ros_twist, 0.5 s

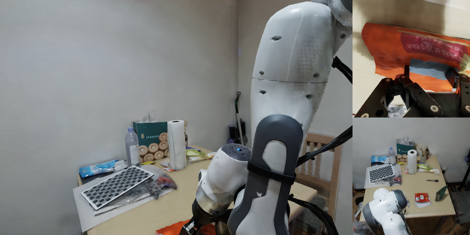R 540 165 30, 44 6 -90, -16 99 -1, 65. Camera 170 464 474, 81 -57 -15, -58 -81 -5

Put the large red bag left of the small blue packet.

twist: {linear: {x: -0.001, y: 0.000, z: 0.000}, angular: {x: 0.00, y: 0.00, z: 0.00}}
gripper: {position: 0.064}
